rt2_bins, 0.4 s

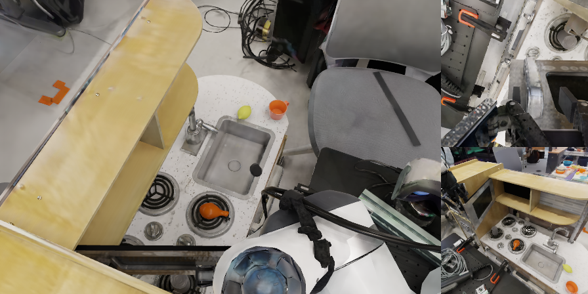R 409 166 372, 11 -22 -97, 91 42 1, 48. Camera 377 313 1044, 21 -45 -87, -91 -42 0

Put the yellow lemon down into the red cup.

0 126 111 178 128 128 128 69
